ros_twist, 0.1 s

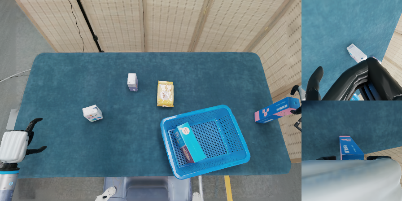R 469 -591 232, 16 -1 -99, 97 -16 16, 64, tips -9 87 126, -21 140 141, -24 80 87, -36 83 68, -53 81 63. L 334 419 191, 52 -39 -76, 83 1 56, 105, tips 6 63 139, 16 158 140, 23 76 89, 35 81 71, 51 82 61. Camera 220 -12 840, 38 0 -93, 2 -100 1

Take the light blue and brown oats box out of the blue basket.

right_twist: {linear: {x: -0.045, y: 0.147, z: -0.053}, angular: {x: 0.15, y: 0.12, z: -0.14}}
right_gripper: {position: 0.078}
right_thumb: {thumb_x: -0.002, thumb_y: -0.011, thumb_z: 0.009}
right_index: {index_x: 0.001, index_y: 0.014, index_z: 0.000}
right_middle: {middle_x: 0.000, middle_y: 0.000, middle_z: 0.000}
right_ring: {ring_x: 0.000, ring_y: 0.000, ring_z: 0.000}
right_little: {little_x: 0.000, little_y: 0.000, little_z: 0.000}
left_twist: {linear: {x: 0.000, y: 0.000, z: 0.000}, angular: {x: 0.00, y: 0.00, z: 0.00}}
left_gripper: {position: 0.105}
left_thumb: {thumb_x: 0.000, thumb_y: 0.000, thumb_z: 0.000}
left_index: {index_x: 0.000, index_y: 0.000, index_z: 0.000}
left_middle: {middle_x: 0.000, middle_y: 0.000, middle_z: 0.000}
left_ring: {ring_x: 0.000, ring_y: 0.000, ring_z: 0.000}
left_little: {little_x: 0.000, little_y: 0.000, little_z: 0.000}
